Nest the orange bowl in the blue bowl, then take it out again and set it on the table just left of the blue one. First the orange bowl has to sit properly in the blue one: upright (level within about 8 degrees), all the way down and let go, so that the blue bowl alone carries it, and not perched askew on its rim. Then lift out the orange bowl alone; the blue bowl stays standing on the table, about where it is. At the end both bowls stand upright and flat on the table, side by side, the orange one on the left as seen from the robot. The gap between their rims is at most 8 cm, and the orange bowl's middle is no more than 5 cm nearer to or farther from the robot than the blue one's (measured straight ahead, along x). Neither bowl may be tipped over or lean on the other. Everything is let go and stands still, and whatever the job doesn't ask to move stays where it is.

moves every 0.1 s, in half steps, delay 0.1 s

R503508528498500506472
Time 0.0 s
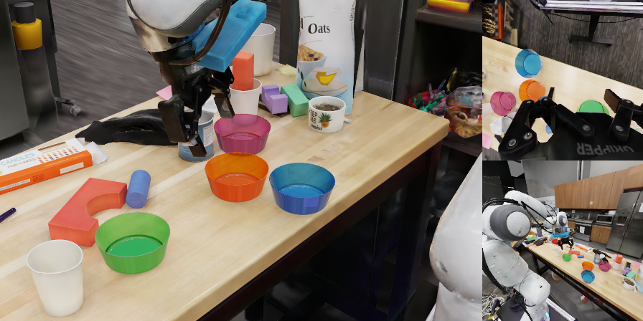C531 R492615457531595509458522412088e575525396

R508516556496502512472
R513526596495502518475
R520534623493500520485
R522542637493500520494
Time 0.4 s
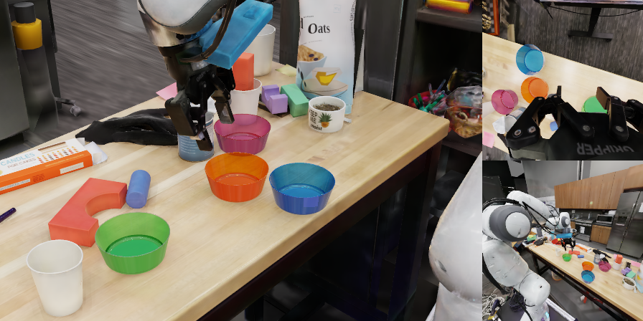C531 R493618468524597508455518412060e575525398

R520546639493500520500
R514554634491500520500
R510560628491498520500
R506568624491498520500
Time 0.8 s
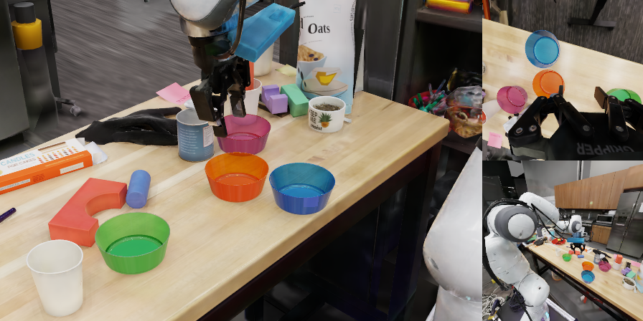C531 R497625488514599505453511412060e571526405

R503576622493498520500
R501594610493500520500
R499608596493500520500
R496606570494498514500
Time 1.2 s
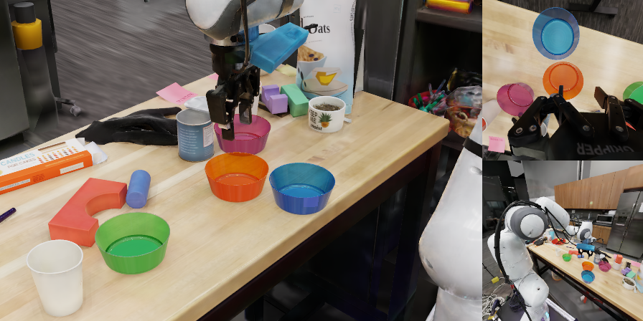C531 R499638504503600502451503413060e564527413

R493598548496498508500
R491562526
R490530514
R492504510
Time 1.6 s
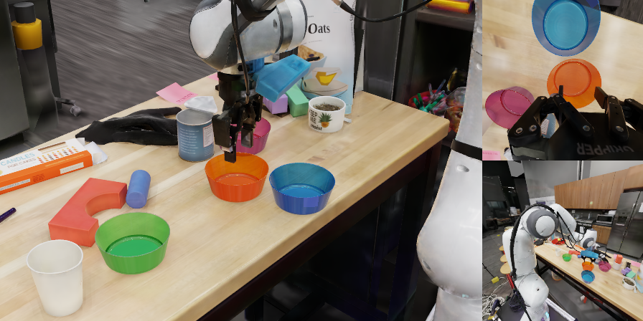C531 R499652508501600500451501413060e558529420

R492492508
R492490508
R496492506
R500498504
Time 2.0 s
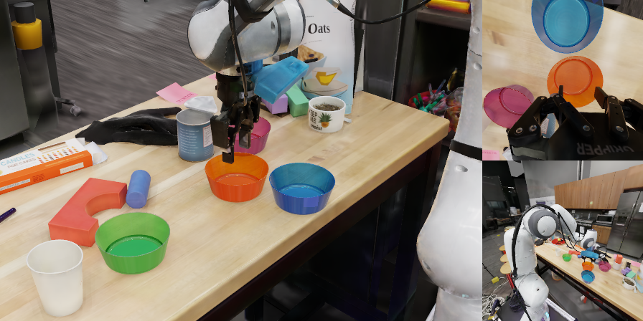C531 R498651510499600501452500412060e557530421

hold
R504502498
R502502498
R500502496
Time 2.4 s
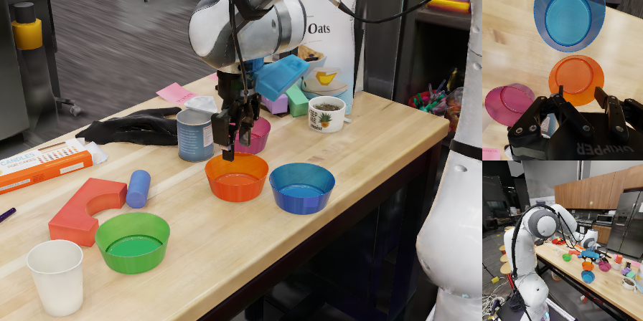C531 R498650510499600501452500412060e557530421

R500502496
R500502496
R502502498
R502502498
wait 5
R500534504
R502568506
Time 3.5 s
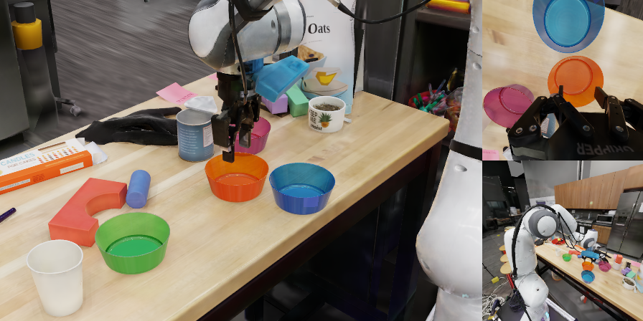C531 R498651509499600500452499412060e556530422

R500588508
R500596510
R498578508
R498556508
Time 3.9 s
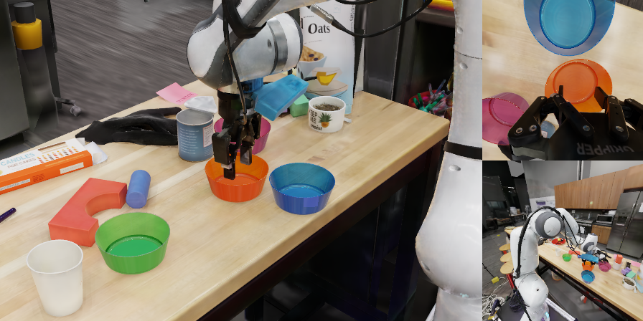C531 R499663510501600498452498413060e552533426

R498528506504498502528
R498510506504498502528
R496500506506498504526
R496498508506498504516
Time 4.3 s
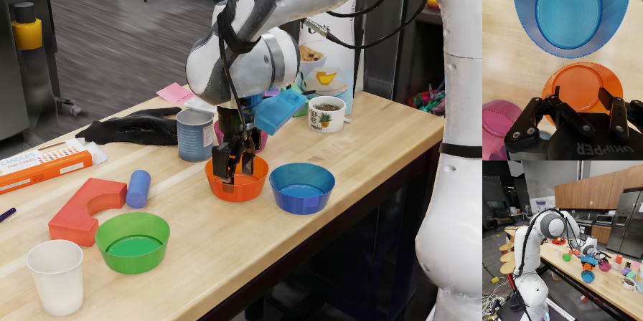C531 R499667510501600497452498413080e550534429

R496498506506498504508
R498500506504498504506
R500500504504498502506
R502502500504500502506
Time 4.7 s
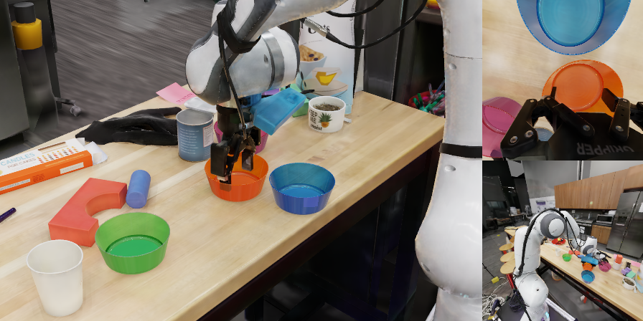C531 R498667511500600499452499412082e550534429

R504502498502500500506
R504502496502500500505
R504504496500500500505
R504504496500500500505
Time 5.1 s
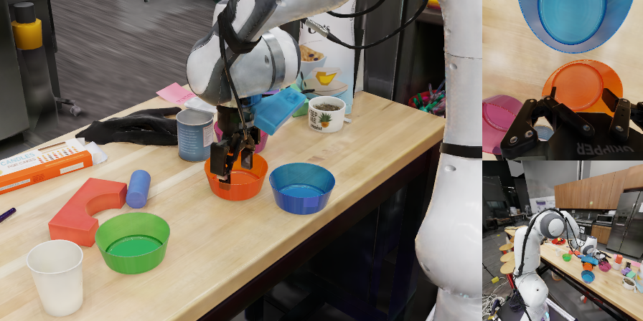C531 R498666511499600500452500412083e550534428

R504470496500500498505
R504436496498500498505
R510390494498500498505
R516352492
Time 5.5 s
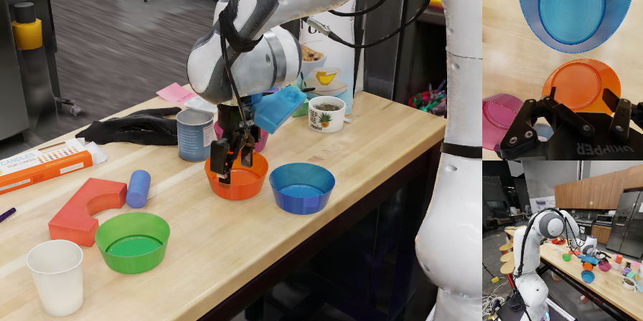C531 R498663511499600500453500412088e553532426

R557362480
R599388467
R637432452
R656464440
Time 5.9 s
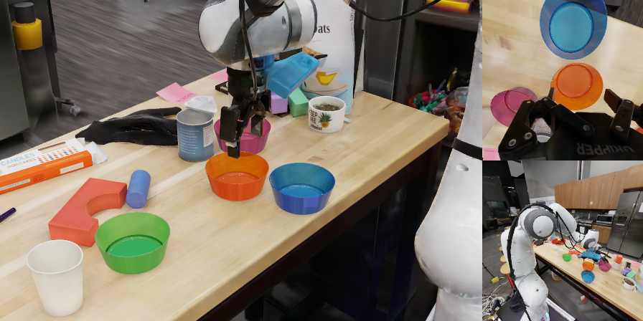C531 R510647508499600501452500412088e564528416

R640494438
R616512445
R569508462
R533500481
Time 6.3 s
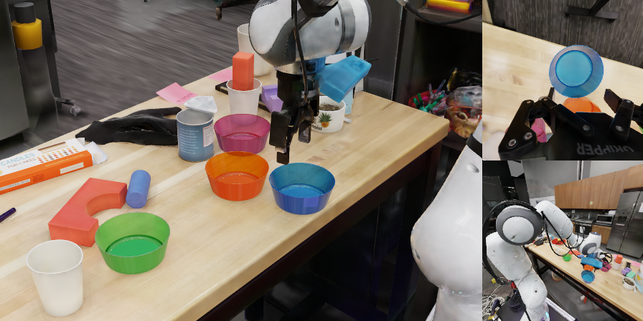C531 R527649501500600498451498413088e572526409

R510490496
R502484506
R500482508
R500484508
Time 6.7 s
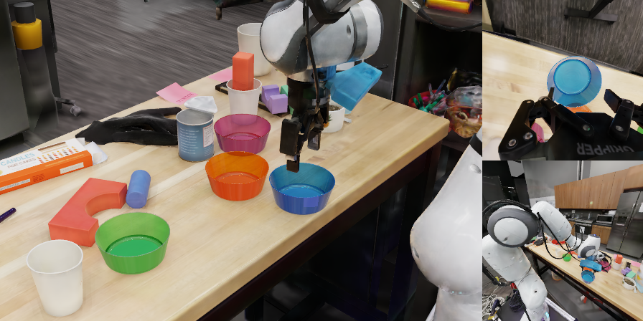C531 R528650499500600499452499412088e574526407

R500488506
R500492504
hold
hold
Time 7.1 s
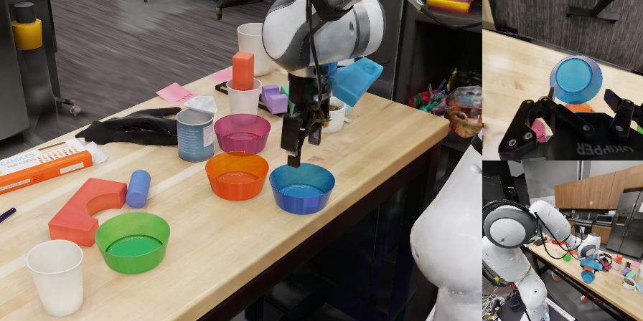C531 R528648500500600500452500412088e575525406

hold
hold
hold
hold
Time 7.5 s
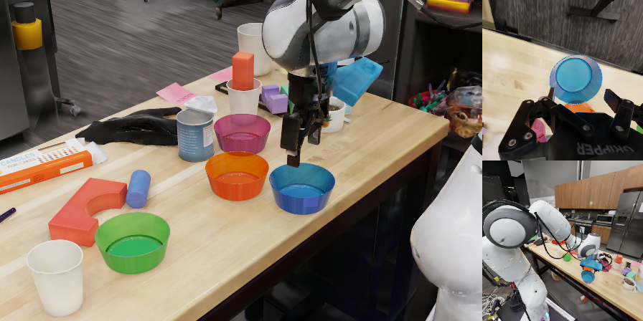C531 R528648500499600500453500412088e575525406

hold
hold
hold
hold
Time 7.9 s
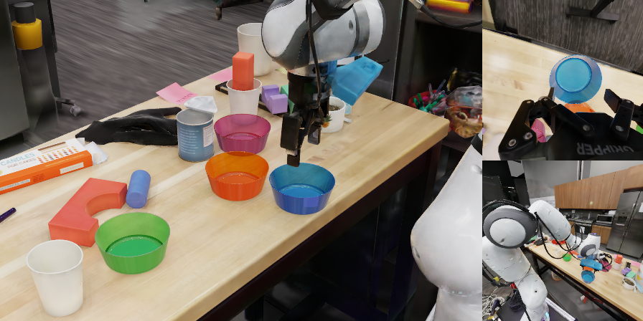C531 R528648500500600500453500412088e575525406

hold
R474504509500500500472
R448506517500500500472
R413508528500500500475
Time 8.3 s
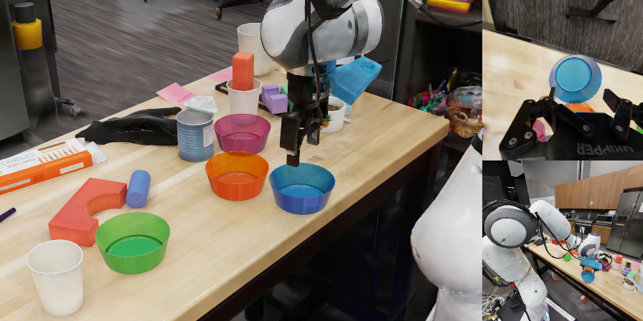C531 R526648501500600500452500412076e573526408

R385510537500500500485
R367514544498500500495
R361518546
R379524543
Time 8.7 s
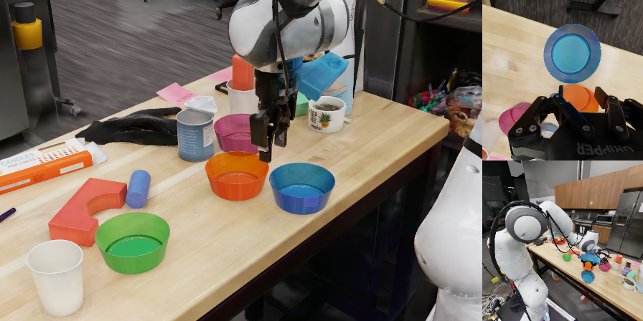C531 R509648505501600501453501412060e566527414

R399528539
R437522528
R464514517
R484506508
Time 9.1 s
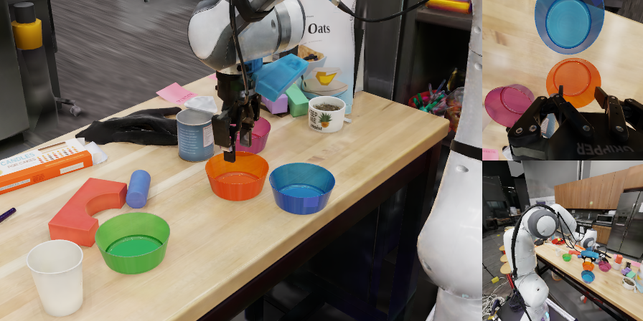C531 R498651510502600501454501411060e557530421

R492500500
R494498498498502504500
R496500498
hold
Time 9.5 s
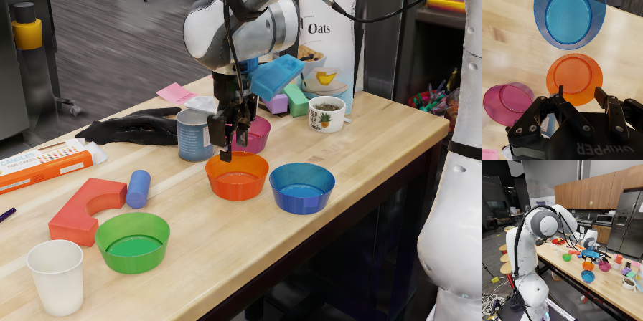C531 R497651510501600500452500412060e556530422

hold
hold
hold
hold
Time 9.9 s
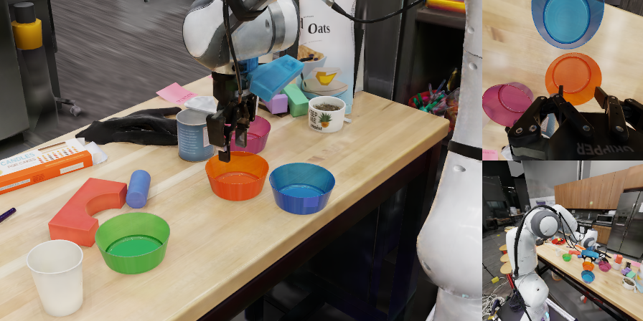C531 R497651510500600500452500412060e556530422

hold
hold
hold
hold
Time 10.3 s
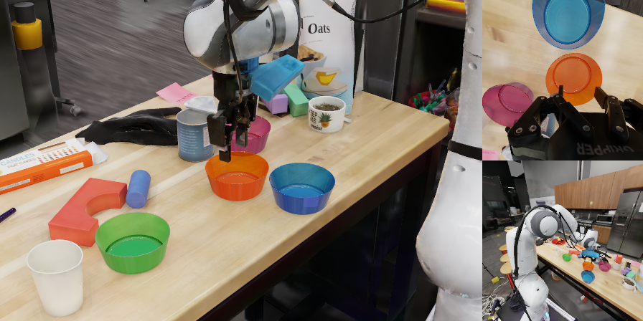C531 R497651510500600500452500412060e556530423

R508534504
R514568510
R514590510
R508598510
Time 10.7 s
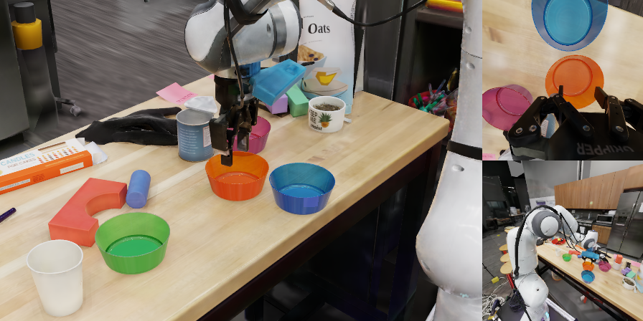C531 R499658510501600498453499412060e553532425

R502580508
R496556506
R494528506
R496510506
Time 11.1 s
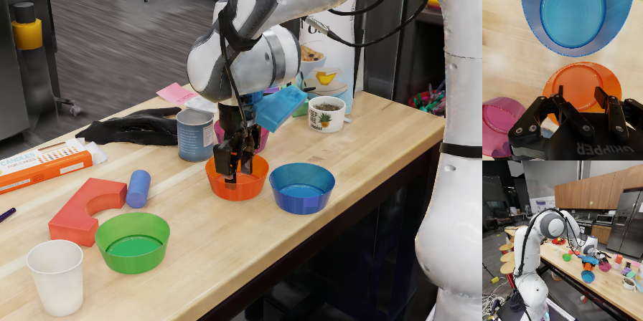C531 R499667511501600498453499412060e550534429

R496500506504500504528
R496498506504502504528
R498498506504502504525
R498498506504500502516
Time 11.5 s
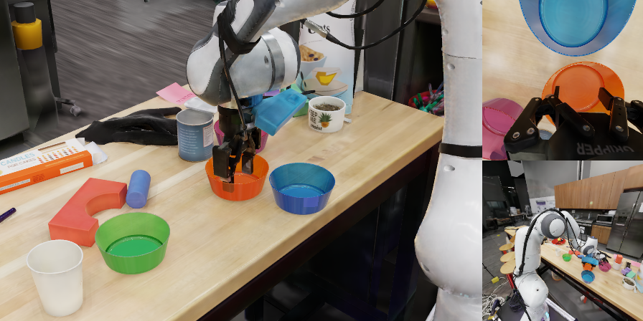C531 R499667511500600499452499412080e549534429

R500500502502500502508
R502502500502500500506
R502500500502500500506
R502500498500500500506
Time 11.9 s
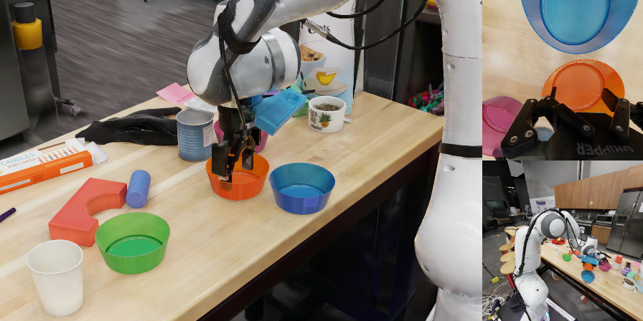C531 R498667512500600499452499412082e550534429

R502500498500500500506
R502500498500500500506
R502500498500500500506
R502500498500500500506
R502500498500500500506
R502500498500500500506
R502500498500500500506
R502500498500500500506
R502502498500500500506
R502502498500500500506
R502502498500500500506
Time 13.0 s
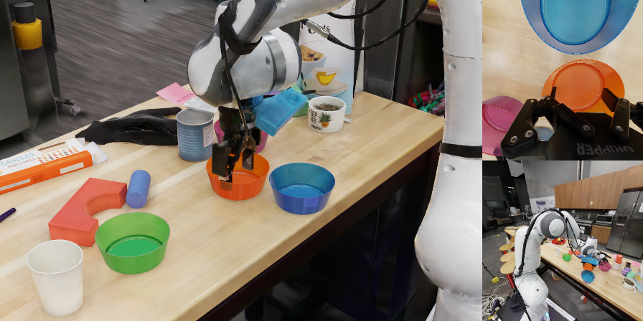C531 R499667512499600500452500412082e550534428

R502502498500500498506
R500502498500500498506
R500502498500500498506
R500484500500500498506
R500468500500500498506
R500444500500500498506
R500422498498500498506
R500428498498500500506
R500444502498502498506
R500464504500502498506
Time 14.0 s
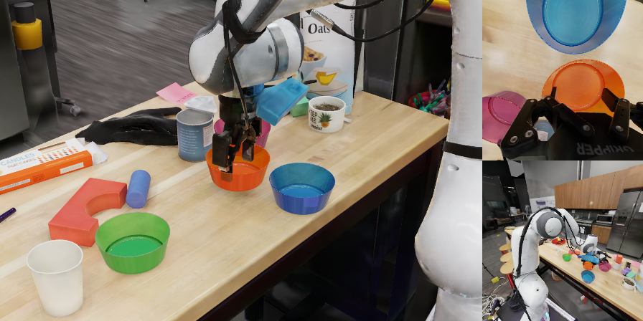C531 R498659511498600500453499412082e553532426

R502480504500502496506
R502486506498502496506
R502486504498504496506
R500486506500504498506
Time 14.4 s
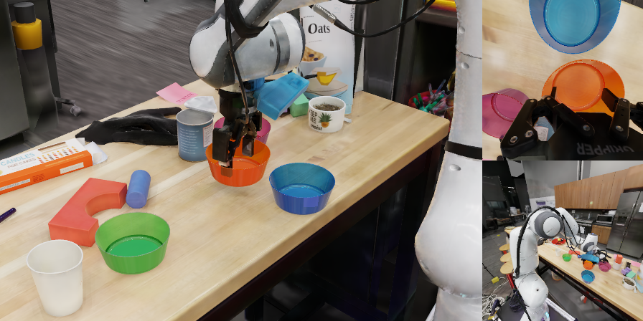C531 R499659510499600500453499412082e554532425

R498486508500502498506
R498490506500502500506
R498494504500500500506
R498498502500500500506
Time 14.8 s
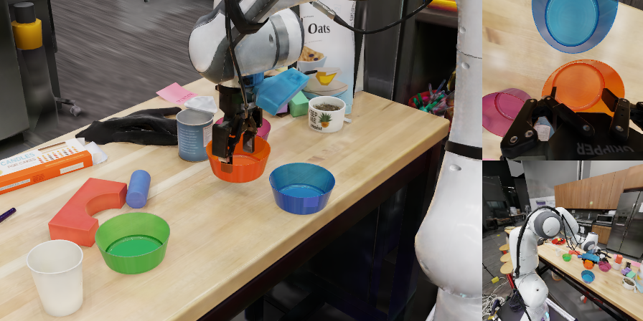C531 R499657512500600500452500412082e554532425

R498502498500500500506
R498502498500500500506
R498502498500500500506
R498502498500500500506
R498502498500500500506
R498502498500500500506
R500502498500500500506
R500502498500500500506
R500502500500500500506
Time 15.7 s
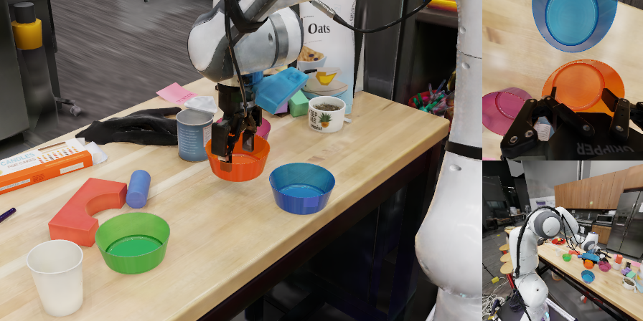C531 R499657511500600500452500412082e555531424

R502502500500500500506
R502478500500500500506
R502454500500500500506
R526430489500500500506
R549414481500500500506
R583430466500500502506
R609456453502500502506
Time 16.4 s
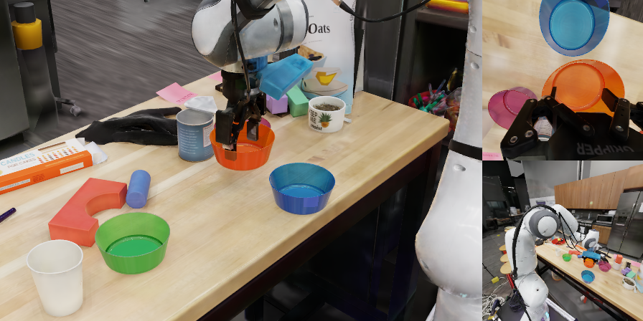C531 R503648511501600499452500412082e560529420

R624482442500498502506
R630496436500496502506
R608512445502496504506
R587524454502494504506
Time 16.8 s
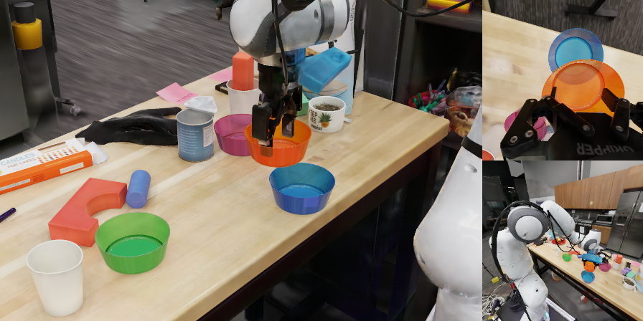C531 R521647504502600498450499413082e569526412

R551520471504494506506
R524512487506494506506
R508504500506494506506
R502498506508494504506
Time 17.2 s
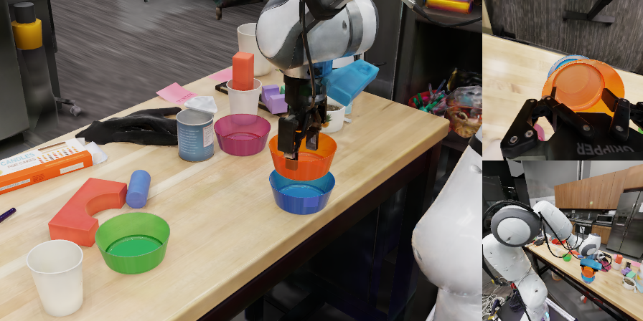C531 R527649499502600497450498413082e574526408

R502496508508494504506
R502496508506496504506
R502496504504496504506
R502496502504498502506
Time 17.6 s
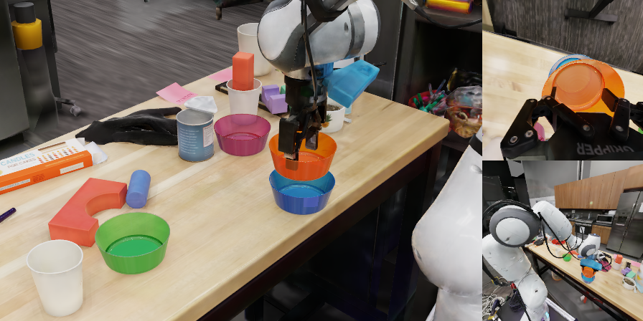C531 R528649500501600499452499412082e574526408

R500498500502498502506
R498500498500500502506
R498502498500500500506
R498502500500500500506
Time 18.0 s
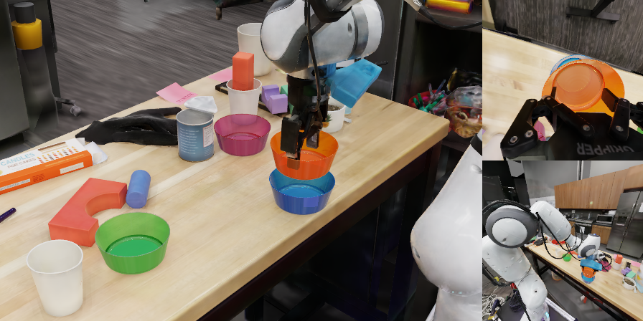C531 R528649500500600500453500412082e575526407

R498502500500500500506
R498500502500500500506
R500500502500502500506
R500500502500502500506
R498528504500502500506
R496550506500502500506
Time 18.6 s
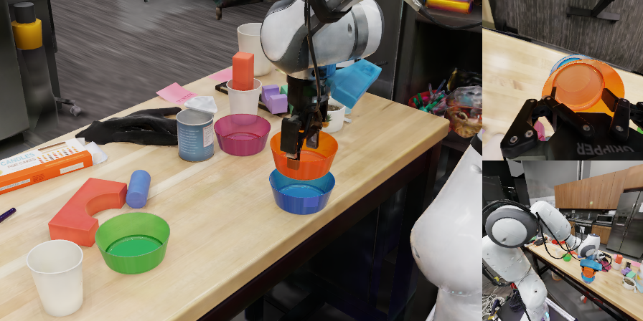C531 R528650500500600501453500412082e574526408

R496566506498500500506
R496570506496500498506
R498564506496500498506
R496554508498500500506
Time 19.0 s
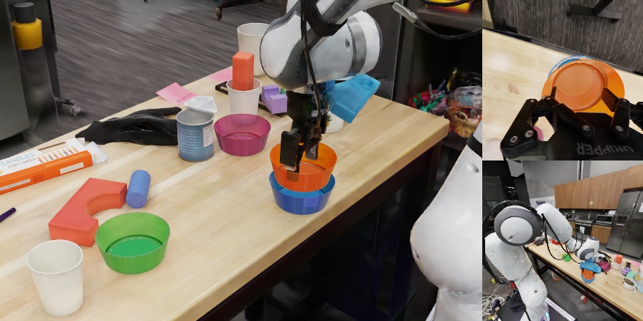C531 R528658500500600500453500412082e571526411

R496544506498500500506
R496536504498500500506
R496524504498500500506
R496522504498500500506
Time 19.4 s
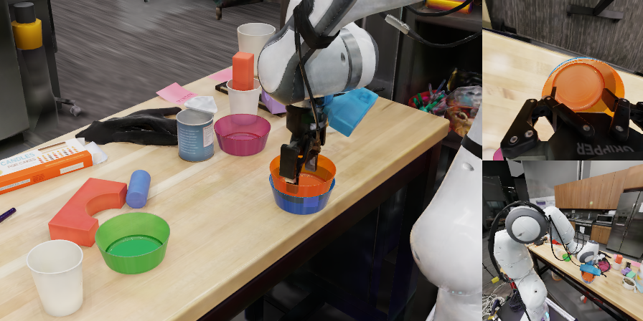C531 R528662500500600500452500412082e568527414

R494522504498500502506
R494526504498500502506
R496524502498500500506
R498520502498500500506
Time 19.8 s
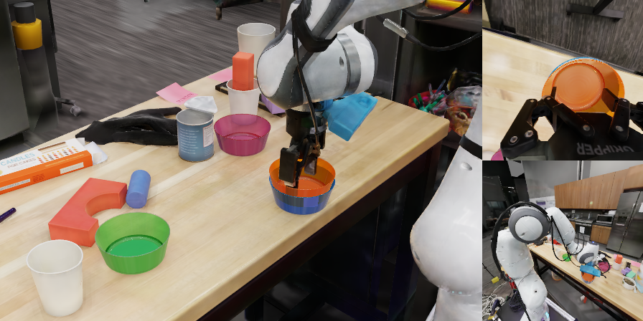C531 R528664501500600500452500412082e567527415

R498516500498500500506
R498512502500500500474
R498510502500500500474
R498508502500500500474
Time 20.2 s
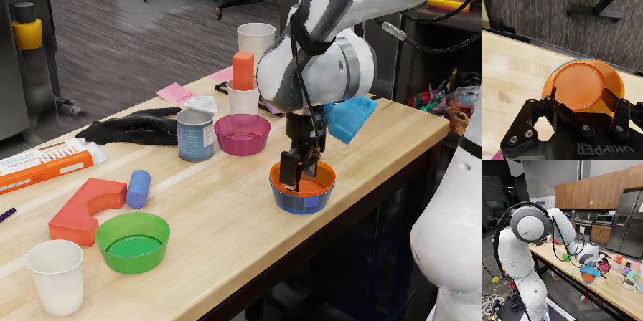C531 R528665501500600500452500412075e567527416

R498508500498500500481
R498508500498500500491
R496506502
R500500500
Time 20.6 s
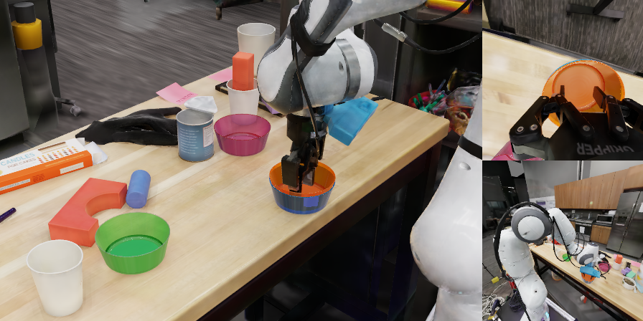C531 R528666500500600500452500412056e566527417

R500500500
hold
hold
hold
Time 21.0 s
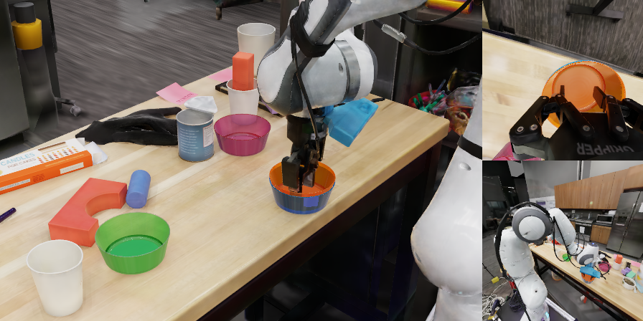C531 R528666500500600500452500412056e566527417

hold
R498498500500500500532
R498498500500500500532
R500498500500500500530
R500498500500500500520
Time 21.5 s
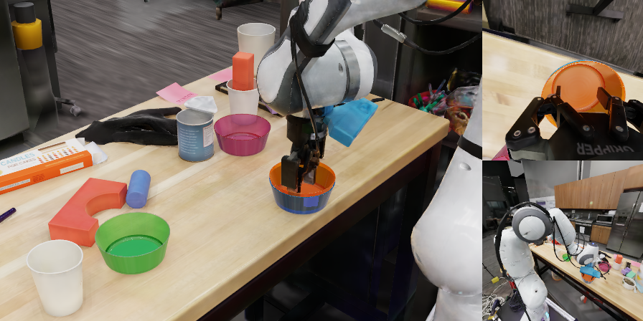C531 R528666500500600500452500412078e566527417

R500498500500500500511
R502498500500500500508
R502498500500500500508
R502498500500500500508
R500498498500500500508
R500498498500500500508
R500498498500500500508
R500498498500500500508
R500468498500500500508
R500436498500500500508
R494396492500500500508
